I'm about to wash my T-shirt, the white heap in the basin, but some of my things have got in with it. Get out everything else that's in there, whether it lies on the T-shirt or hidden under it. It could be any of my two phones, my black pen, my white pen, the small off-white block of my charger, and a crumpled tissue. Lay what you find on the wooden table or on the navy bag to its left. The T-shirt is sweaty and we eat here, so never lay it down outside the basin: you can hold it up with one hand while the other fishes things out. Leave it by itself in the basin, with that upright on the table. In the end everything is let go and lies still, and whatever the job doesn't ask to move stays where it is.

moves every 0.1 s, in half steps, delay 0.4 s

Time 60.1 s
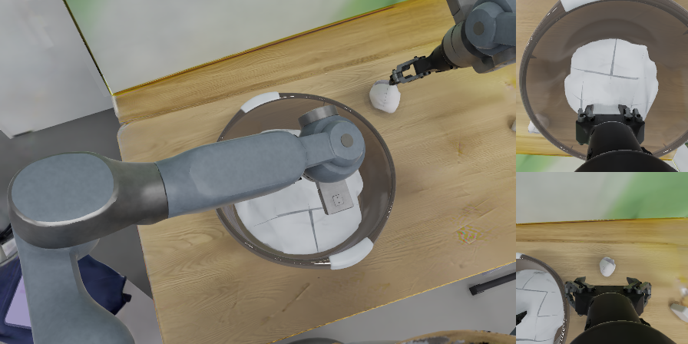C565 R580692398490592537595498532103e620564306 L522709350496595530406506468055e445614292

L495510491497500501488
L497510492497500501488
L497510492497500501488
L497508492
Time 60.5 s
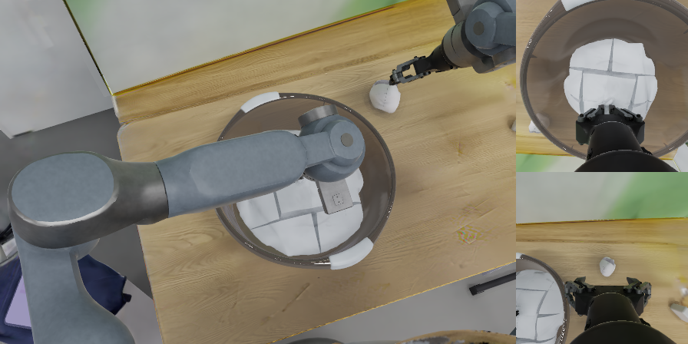C565 R580692398490592537595498532103e620564306 L522709350496595530405506468012e445614292

L497508492
L497508492
L496508494
L496508494
L497508492
L497504492
L496500494
L497496492
L498492495
L500490496
L500486500
L500482500
L501478503
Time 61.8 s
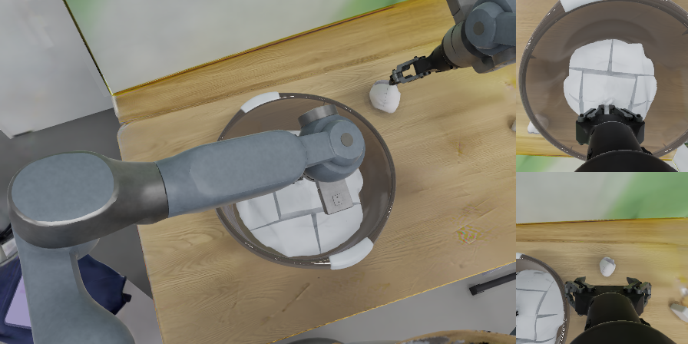C565 R580692398490592537595498532103e620564306 L522709349496596529405506468012e445613292

L502472505
L501468507
L501476507
L501486507
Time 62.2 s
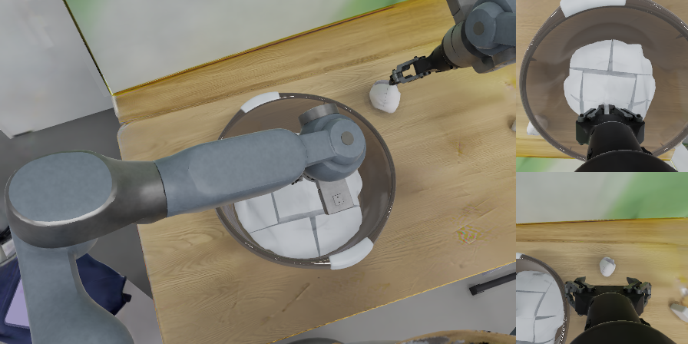C565 R580692398490592537595498532103e620564306 L521708348495596527405504468012e445612292

L500492506
L500492506
L500492504
L500494504
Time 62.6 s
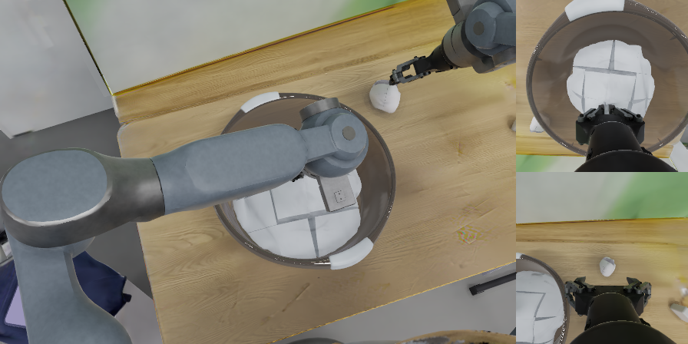C565 R580692398490592537595498532103e620564306 L521705348495596527405505468012e445611292

hold
hold
hold
hold
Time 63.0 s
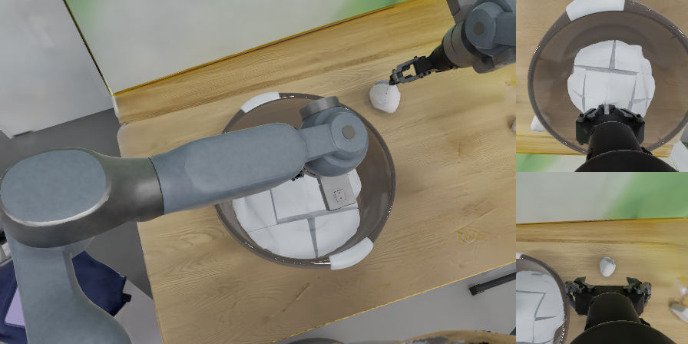C565 R580692398490592537595498532103e620564306 L521704348496596528405505468012e445611292

L498470499
L496440499
L498420499503500497490
L496422499
L491412494e488426482
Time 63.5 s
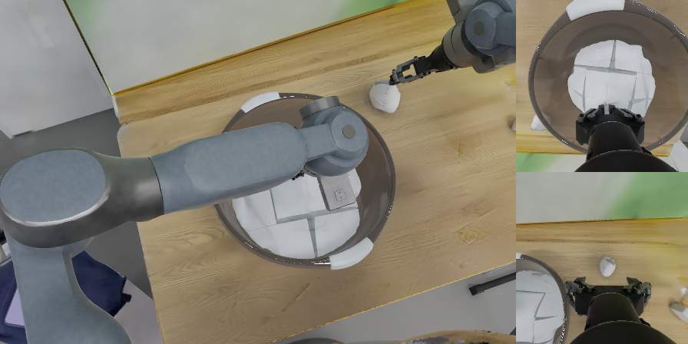C565 R580692398490592537595498532103e620564306 L521704349496596528405505468012e445610292

L491398494e490410477
L486386499504502500490
L483388493503502497490
L484388491e484414459
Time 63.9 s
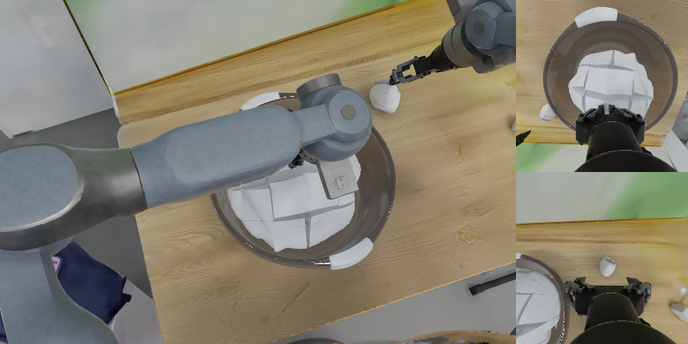C565 R580692398490592537595498532103e620564306 L520688348496596528406506468012e441602289

L486388492e493404454
L484384498503500499490
L479386498
L489430500e496452468
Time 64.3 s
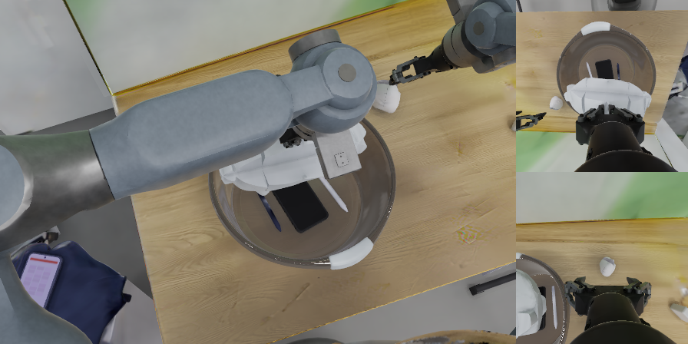C565 R580692398490592537595498532103e620564306 L517667346498596529405507468012e438587284

L499476502e503468482
hold
L503506499
L504502500
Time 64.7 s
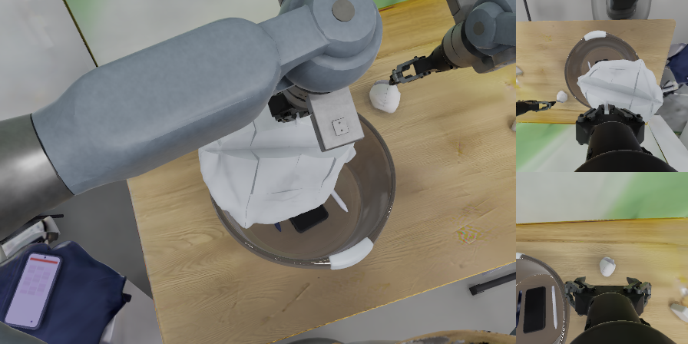C565 R580692398490592537595498532103e620564306 L513645345499596530405509469012e437573277

L503502499
hold
hold
hold
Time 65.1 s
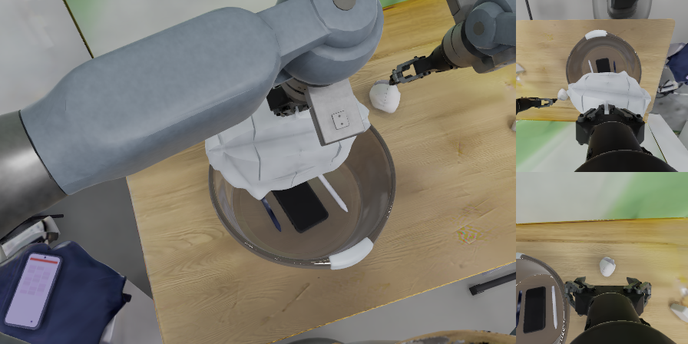C565 R580692398490592537595498532103e620564306 L513643345499595530405509469012e437570275

hold
hold
hold
hold
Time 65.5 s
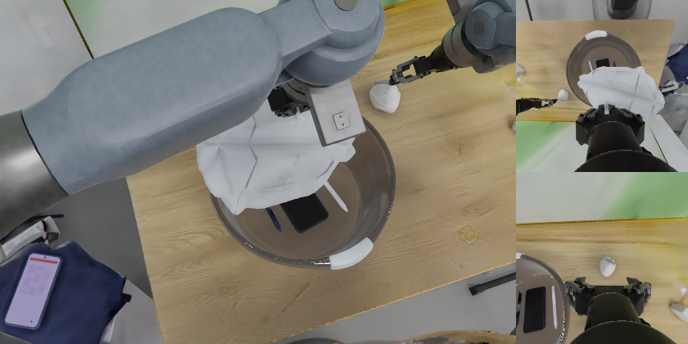C565 R580692398490592537595498532103e620564306 L513644345499595530405509469012e437570275

hold
hold
hold
hold
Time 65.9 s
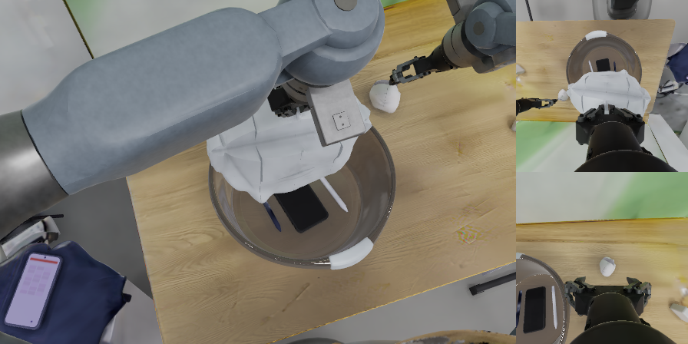C565 R580692398490592537595498532103e620564306 L513644345499595530405509469012e437570275

hold
hold
hold
hold
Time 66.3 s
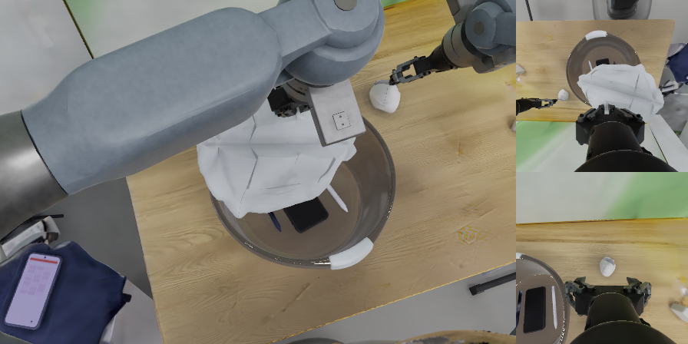C565 R580692398490592537595498532103e620564306 L513644345499595530405509469012e437570275

hold
hold
hold
hold
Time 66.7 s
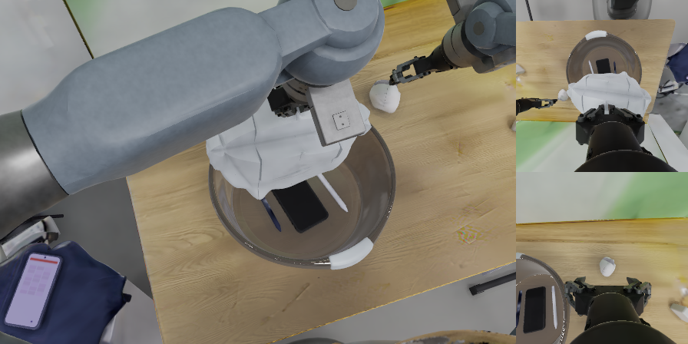C565 R580692398490592537595498532103e620564306 L513644345499595530405509469012e437570275

hold
hold
hold
hold
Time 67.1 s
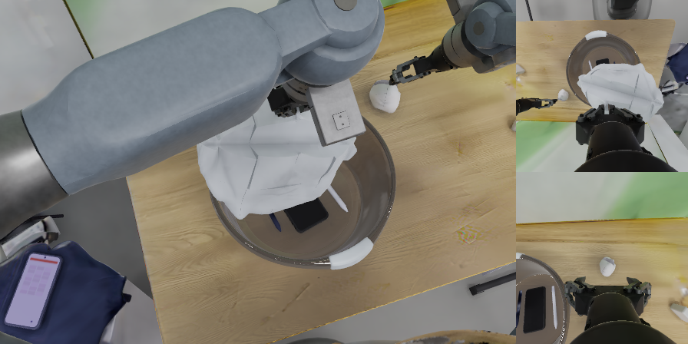C565 R580692398490592537595498532103e620564306 L513644345499595530405509469012e437570275

hold
hold
hold
hold
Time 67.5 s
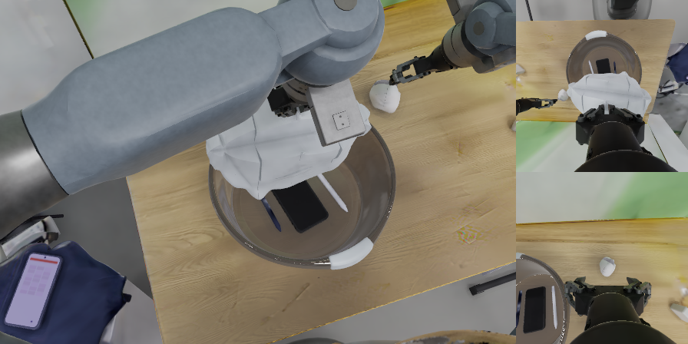C565 R580692398490592537595498532103e620564306 L513644345499595530405509469012e437570275

hold
hold
hold
hold
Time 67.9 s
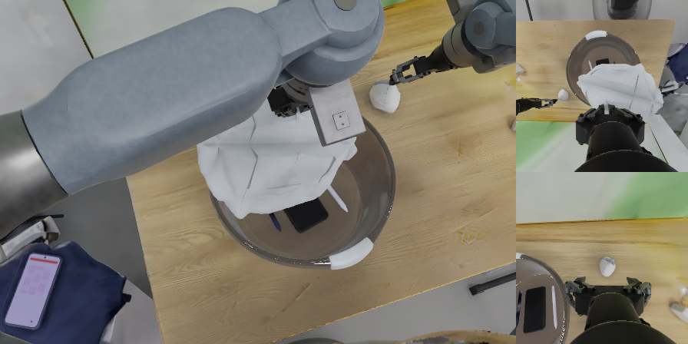C565 R580692398490592537595498532103e620564306 L513644345499595530405509469012e437570275

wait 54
R500500500500500500460 L471496491501496498490
R500500500500500500460 L444490484501490498490
R500500500500500500460e477484504 L440488483500488500490e469462449
R478498478498498499460e465472501 L445490480500490500490e483450446
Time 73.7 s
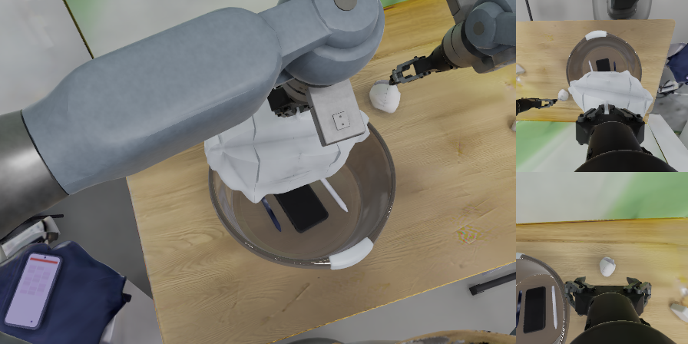C565 R580692398490592537595498532103e619563306 L513644345499595530405509469011e437569274

R459498458496494499472 L440486483502490501490
R446498446494492498484 L434488482502488501490
R446496446496494499500 L440490478499490502490e478472448
R444494447496494499500e464468494 L440490478499490502490e484464444
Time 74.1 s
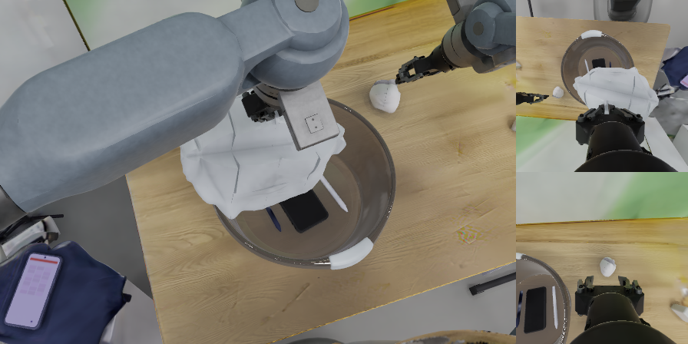C565 R579691397489592537595498532058e618562306 L504642342498596529408510463011e431567268

R444498445496492500500e461470495 L438486484502490501490
R448498447496492499500 L438488482500488500490
R447498444494494498500 L439490480500488500490e482480448
R444496447496494499500 L441488481500490500490e488472444
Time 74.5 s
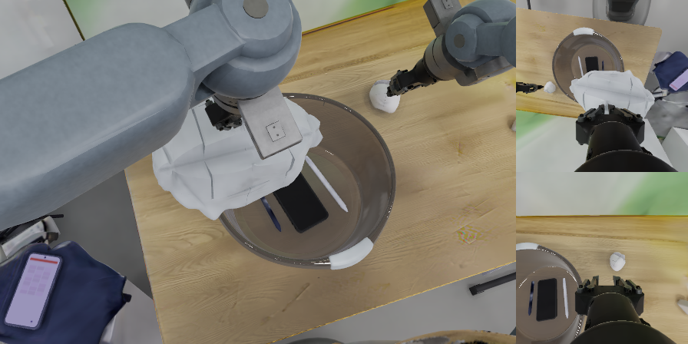C565 R570691387490594533593497536036e613557306 L492640338496596529411509456011e426562258

R445496448496492500500 L436486481502490501490
R447498444496492500500 L438488482502488501490
R447496449496494499500 L439490480500490500490
R446502446496494499500 L439488480500490500490e493482448
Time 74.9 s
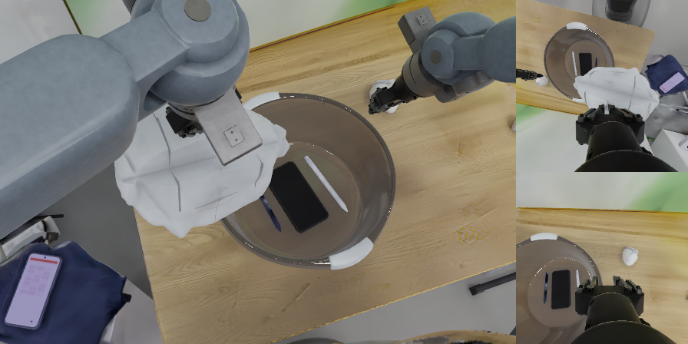C565 R559691377489595530591497541036e606552305 L479638335494596529415510449011e421558249

R446504446494492498500 L436488481500488500490e498478445
R449508445494492498500e483502510 L438488482501488503490
R458530453494492498500e488518525 L450494484500490500490
R466552456494494500500 L460496486500494500490
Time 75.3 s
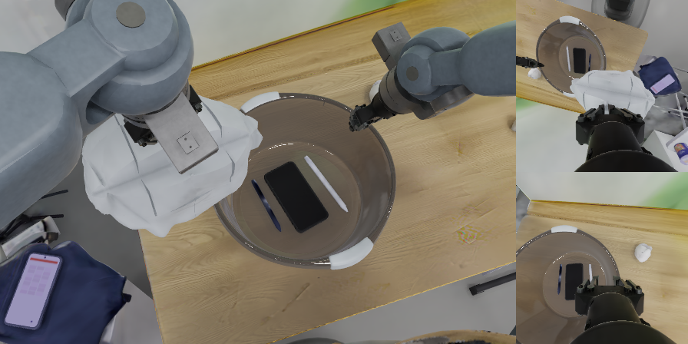C565 R548690366489596527589498545036e602550304 L467636331492596528419510443011e417557239

R474558462494494498500 L467496491500494500490e507482471
R487562478494494498500 L467498491e514476469
R501570492e504556549 L469496492501494503490
R511576500498498499500e514564551 L470498490502494501490
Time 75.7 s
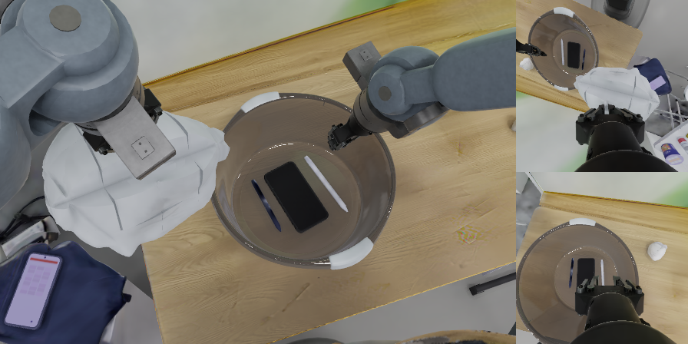C565 R539692358489596524587498550036e598550306 L457634328490596528423510437011e415556231

R508572501 L471498491500494500490
R507560503496498499500 L471498491e506490479
R507550503 L479498494500496500490e513484479
R507540505e509538521 L482496497
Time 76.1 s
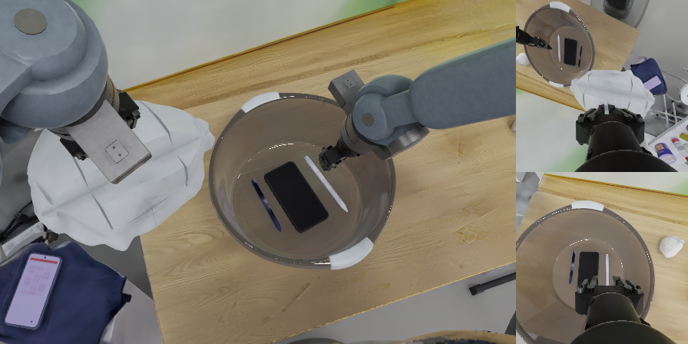C565 R537706353489597521584498554036e594558315 L450634326488595527425510434011e416553226

R506534502e515534517 L488498497502496501490
R504522501 L490498498
R499508502 L488498497e512486487
L484498496e514484486
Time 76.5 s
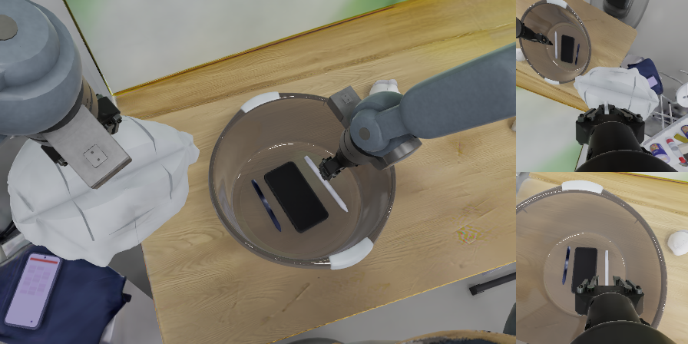C565 R539717354490598519584498555036e594567322 L445634324488596526427509432011e416552222

L485498494499496502490
Re513508501 L489500496
Re514510501 L490500498
L488498497
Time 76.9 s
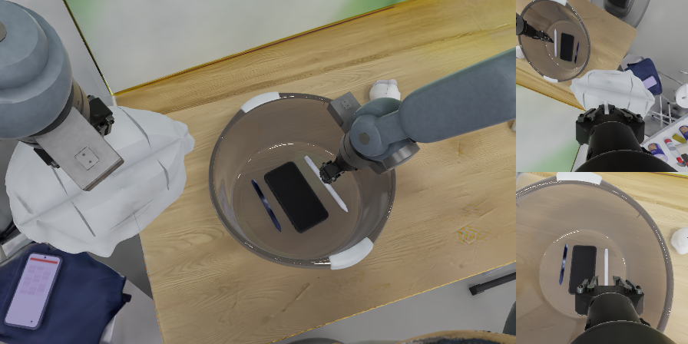C565 R539721354490598519584498555036e596571324 L443634323487595527429510431011e417551220

L486496497500498500490
L488496497e511488489
L494498500e513488490
L497498501
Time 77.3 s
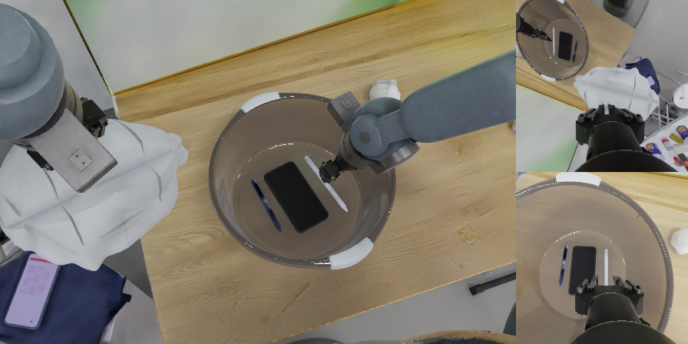C565 R539721354489598519584499554036e597572324 L441634323487596526429509430011e418550219

hold
hold
hold
hold
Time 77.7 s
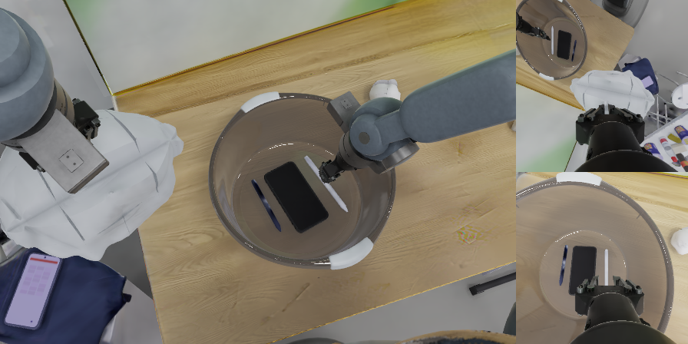C565 R539721354489598519584499554036e597572324 L439634322486596526430509429011e419549218

hold
hold
R500524506
R499542513
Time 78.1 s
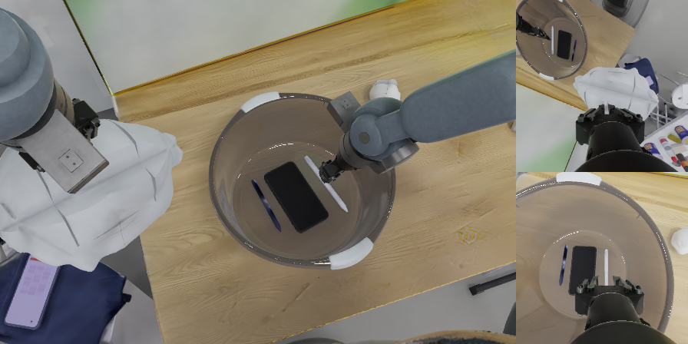C565 R539721354489598519584499554036e597572324 L439634322486596526430509429011e419549218

R499546513
R496536511
R497528507
R499524504e501522509
